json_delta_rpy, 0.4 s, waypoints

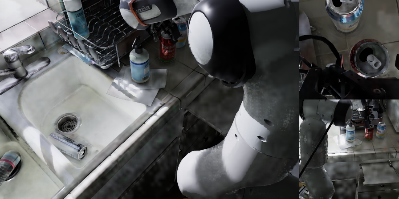R 602 -14 110, 14 -30 -94, -91 -42 0, 87. Camera -151 209 711, 62 -12 -78, -22 -97 -3

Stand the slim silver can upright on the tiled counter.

{"arm": {"position": {"x": -50.4, "y": 73.3, "z": 97.8}, "rotation": {"roll": 5.9, "pitch": 3.0, "yaw": -10.8}}}
